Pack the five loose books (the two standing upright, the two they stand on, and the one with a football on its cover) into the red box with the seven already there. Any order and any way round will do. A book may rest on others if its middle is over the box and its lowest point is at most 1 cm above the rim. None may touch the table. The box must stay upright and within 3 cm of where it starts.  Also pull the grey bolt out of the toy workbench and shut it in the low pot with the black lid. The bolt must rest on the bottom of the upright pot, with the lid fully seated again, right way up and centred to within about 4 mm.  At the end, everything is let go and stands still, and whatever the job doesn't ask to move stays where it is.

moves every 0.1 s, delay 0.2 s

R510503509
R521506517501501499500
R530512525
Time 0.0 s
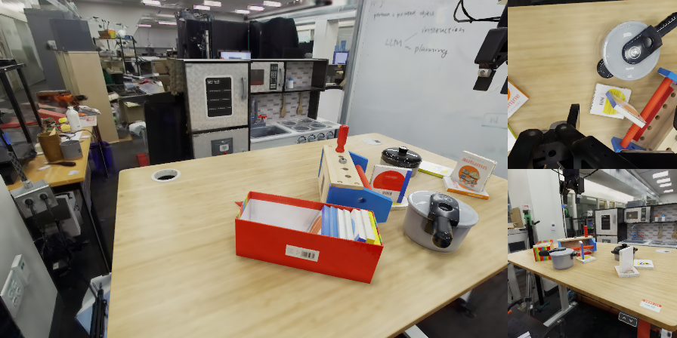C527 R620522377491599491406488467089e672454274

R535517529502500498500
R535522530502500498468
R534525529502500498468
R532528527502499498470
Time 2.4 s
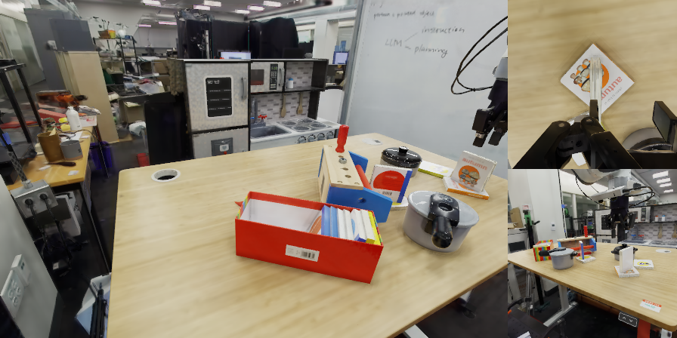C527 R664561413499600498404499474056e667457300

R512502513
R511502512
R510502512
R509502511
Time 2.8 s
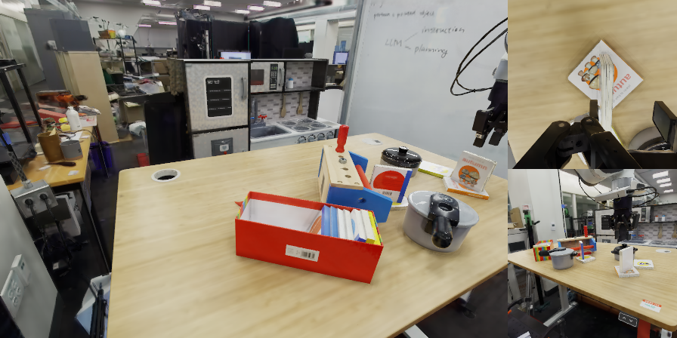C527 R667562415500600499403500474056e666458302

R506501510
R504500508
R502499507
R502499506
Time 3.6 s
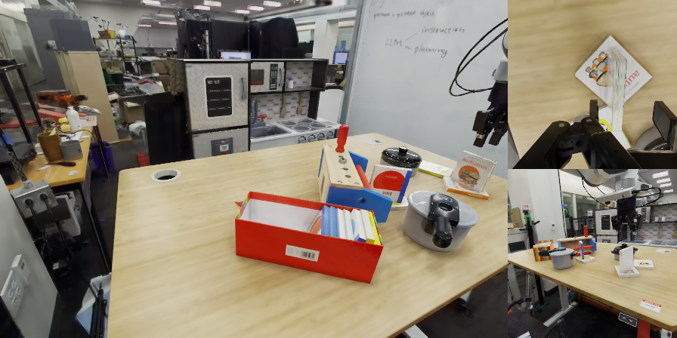C527 R669562418500600499404500473056e666458305

hold
hold
hold
hold
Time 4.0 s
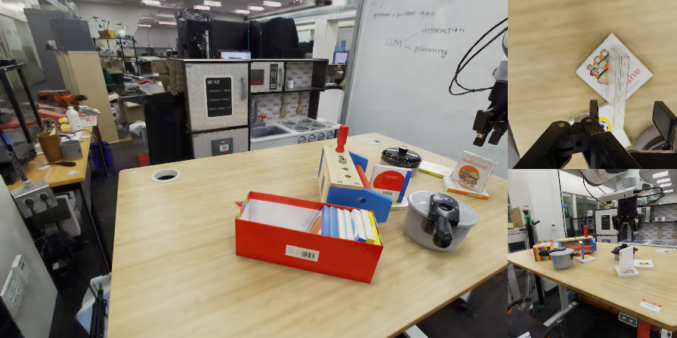C527 R670562419500600499404500473056e666459305

R500511498501499500494
R500523497501498500494
R500531496
R500534495
R500529495
R500523495
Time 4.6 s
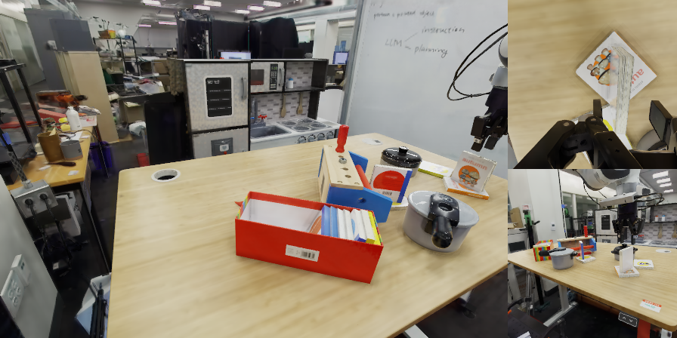C527 R670567419500600500404500471050e665459307

R500513495500500500486
R500506495500500500486
R499502495501500500489
R499500495
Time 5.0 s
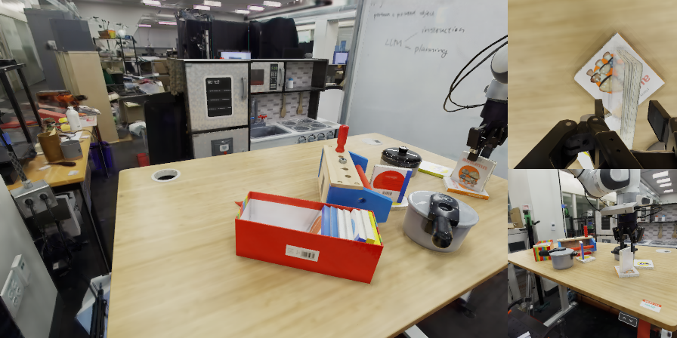C527 R670574419501600499404500471043e664460310

R499501495
R499501494
R499500494
R499499495
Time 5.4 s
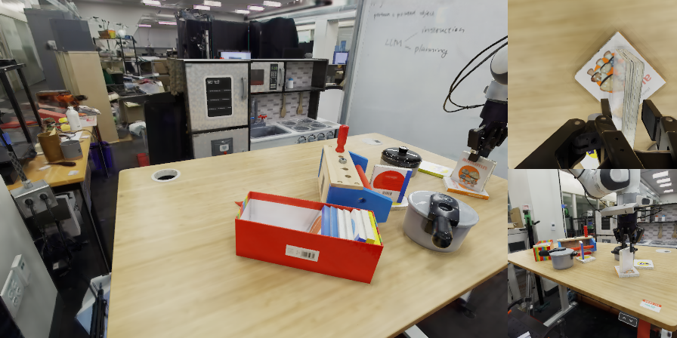C527 R670574419501600500404501471036e664460310

R499497496
R499497497
R499497498
R499498499500500500464
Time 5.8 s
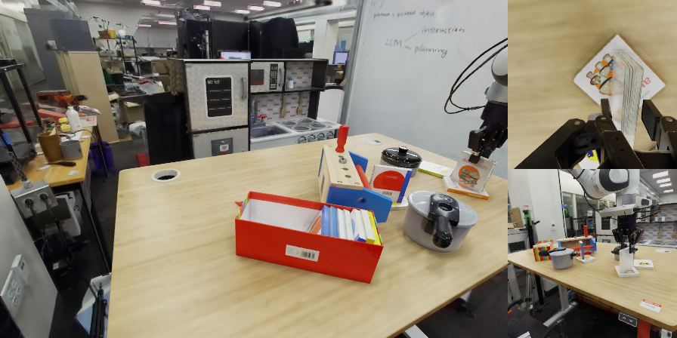C527 R670575418500600500404500471036e665460309

R500500500500500500464
R500501500499500500467
R501501500499500500477
R501501501499500500486
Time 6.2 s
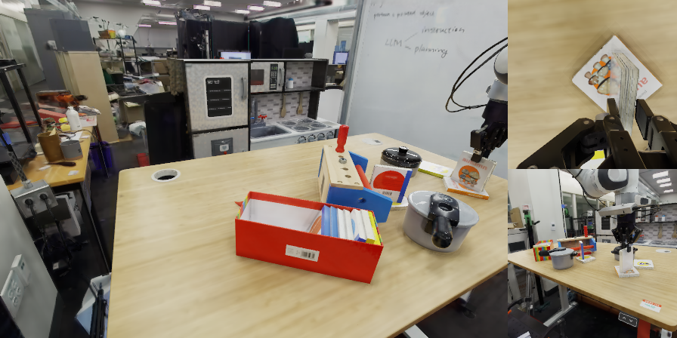C527 R669574418500600501404500471019e665460308

R501501501499500500487
R501501501499500500487
R501501501499500500487
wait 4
R501497501
R501493501
R500485501
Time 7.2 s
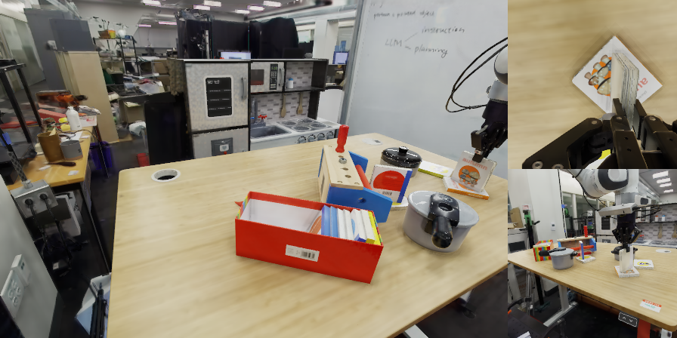C527 R670574418500600500404500471013e665460308

R499477502
R499467503
R499459501
R500455500
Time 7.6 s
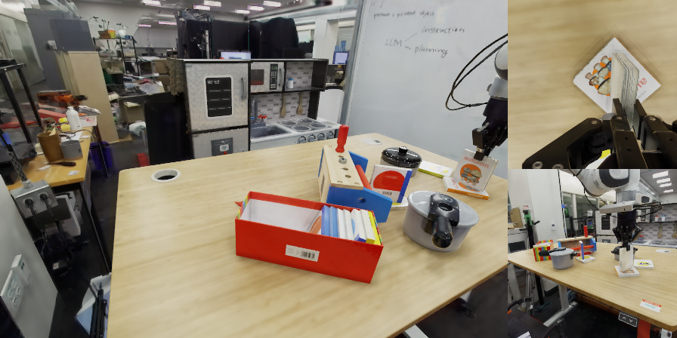C527 R670572418500600499404499471013e665460308

R501454498
R501466498
R501478498
R501489498
